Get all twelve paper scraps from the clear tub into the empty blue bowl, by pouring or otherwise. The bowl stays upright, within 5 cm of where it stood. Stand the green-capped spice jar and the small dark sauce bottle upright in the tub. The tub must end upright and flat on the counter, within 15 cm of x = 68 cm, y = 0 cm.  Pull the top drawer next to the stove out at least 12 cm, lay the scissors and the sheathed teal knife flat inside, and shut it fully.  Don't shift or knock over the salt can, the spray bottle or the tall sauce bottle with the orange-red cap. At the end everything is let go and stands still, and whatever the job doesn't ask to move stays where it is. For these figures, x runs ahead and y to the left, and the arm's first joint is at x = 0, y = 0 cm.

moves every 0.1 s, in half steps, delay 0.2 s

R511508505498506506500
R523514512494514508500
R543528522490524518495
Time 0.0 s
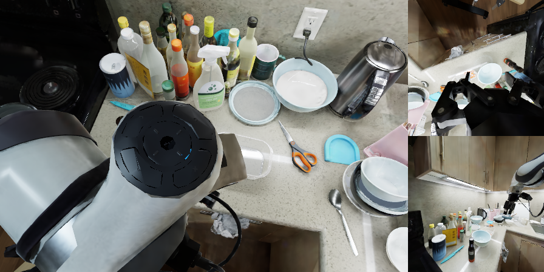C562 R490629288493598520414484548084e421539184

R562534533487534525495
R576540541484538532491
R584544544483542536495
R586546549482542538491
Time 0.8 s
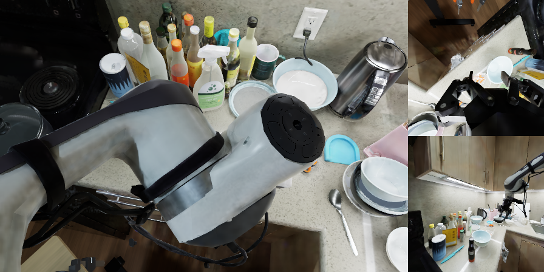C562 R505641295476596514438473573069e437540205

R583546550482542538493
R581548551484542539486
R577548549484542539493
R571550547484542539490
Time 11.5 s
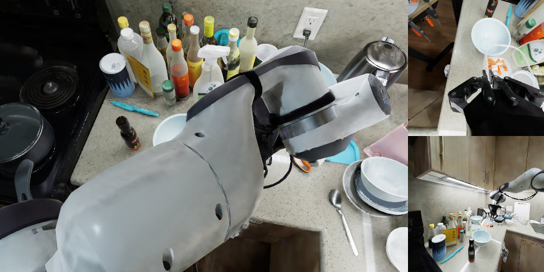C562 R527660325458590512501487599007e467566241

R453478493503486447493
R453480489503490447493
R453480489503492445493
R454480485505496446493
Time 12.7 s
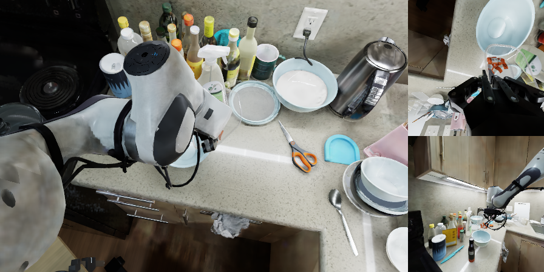C562 R508655326532594511479496598007e438544224

R471486497510502461493
R468488498511500459493
R465488496510500456493
R464490494509502454493
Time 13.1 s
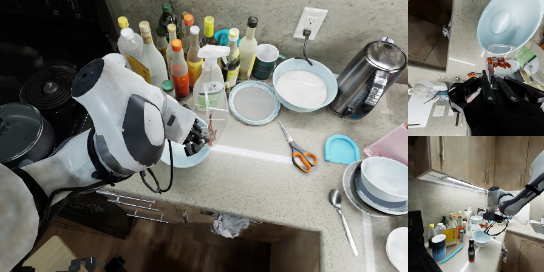C562 R503654325552585513478498597007e436543220

R460488492508504449493
R458488496507504447493
R458490498508502445493
R461494501508502445493
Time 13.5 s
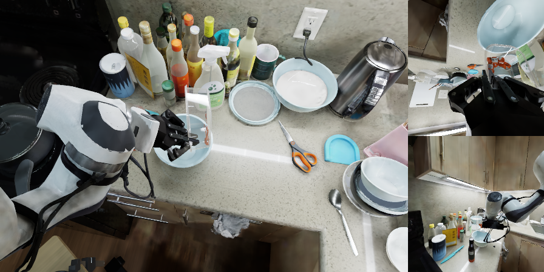C562 R496655324570569516477501597007e433542219

R466500503508502449493
R478504506505502461493
R484506508504502465493
R490504509504502469493
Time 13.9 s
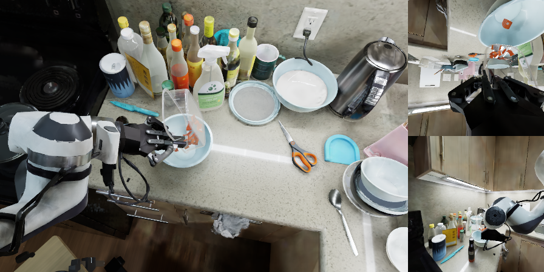C562 R489654323585549518478504597007e429543222

R492502508504502469493
R490504509503500471493
R489504511503500473493
R489506511503500473493
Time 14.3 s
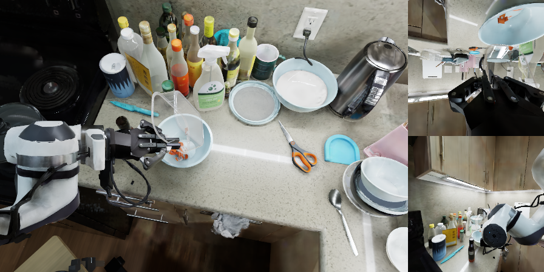C562 R486655322592535518479505598007e426545228

R491504511502500475493
R496502514501500481493
R500500515503500488493
R505496515501502492493
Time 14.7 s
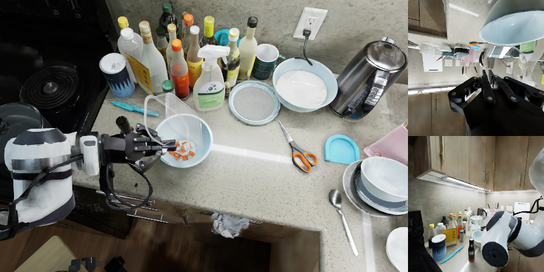C562 R484656321595526519479507597007e424547232

R506494516502502494493
R506494518
R506494516
R505496513
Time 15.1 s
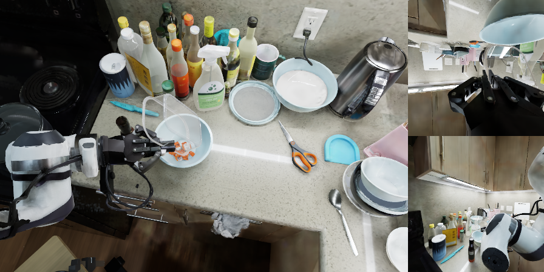C562 R483657322595524519479507598007e423548234

R502500510
R502502505
hold
hold
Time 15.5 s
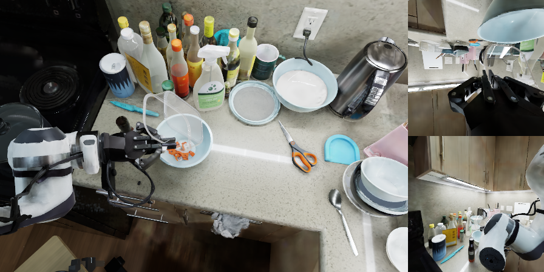C562 R484656323596522518480506598007e423549235

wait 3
R513496495501500509493
R525496491500502515493
R541496485502506531493
R553496481503508545493
